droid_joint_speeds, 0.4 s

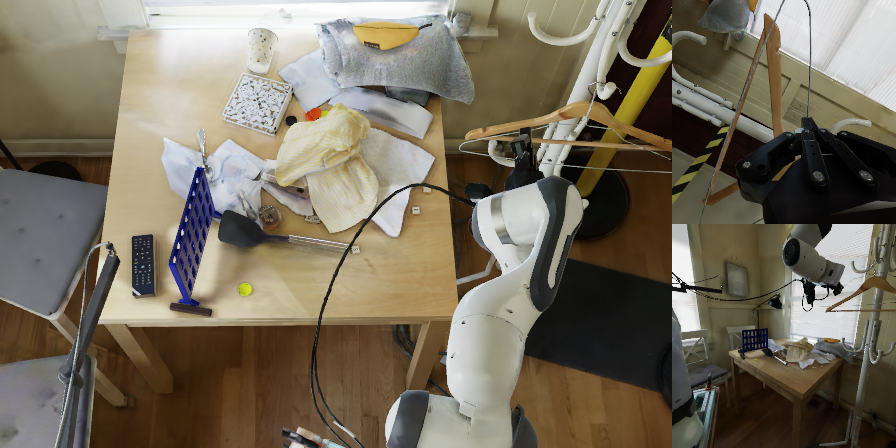R joints 15 -10 -9 -118 139 168 -80, 678 47 532, 96 25 -15, 2 47 88, 3. Camera -254 72 1835, 42 17 -89, 38 -93 0

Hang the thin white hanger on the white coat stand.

[-0.05, 0.03, 0.01, -0.07, 0.17, -0.13, -0.26, 1.00]
